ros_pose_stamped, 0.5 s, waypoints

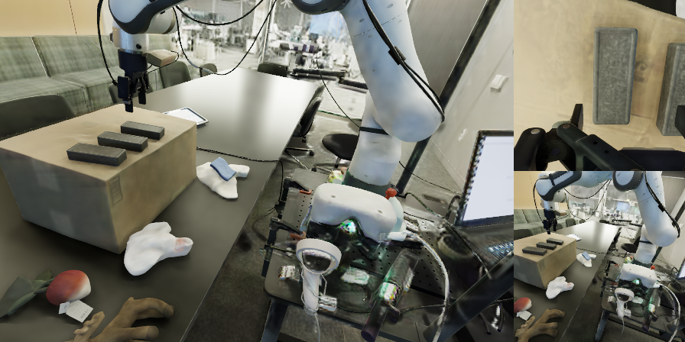R 720 34 352, 2 3 -100, -26 97 2, 88. Camera 175 671 644, 17 -84 -52, -95 -29 14
pose: {position: {x: 0.7203, y: 0.0344, z: 0.3515}, orientation: {x: -0.131, y: 0.991, z: 0.014, w: 0.012}}
gripper: {position: 0.0883}

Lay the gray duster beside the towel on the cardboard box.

pose: {position: {x: 0.7137, y: 0.0290, z: 0.3579}, orientation: {x: -0.131, y: 0.991, z: 0.004, w: -0.001}}
